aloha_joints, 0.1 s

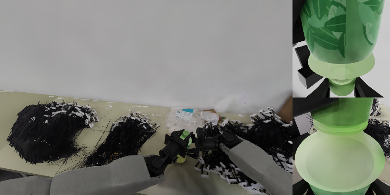R joints -22 -43 38 85 -33 3 61, 566 -113 114, 7 96 -26, 100 -7 2, 62. L joints 47 36 -83 -106 -130 9 29, 565 -116 213, 74 -67 0, 67 74 2, 31. Torso joints -310. Base. Camera 153 59 729, 79 0 -61, 1 -100 0
[0.815, 0.629, -1.452, -1.843, -2.276, 0.151, 0.500, 0.34, -0.391, -0.743, 0.664, 1.477, -0.575, 0.045, 1.068, 0.69, -0.310, 0.000, 0.000, 0.000]

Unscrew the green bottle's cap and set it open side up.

[0.796, 0.574, -1.470, -1.861, -2.300, 0.137, 0.735, 0.00, -0.364, -0.756, 0.653, 1.509, -0.580, 0.028, 1.028, 0.24, -0.310, 0.000, 0.000, 0.000]
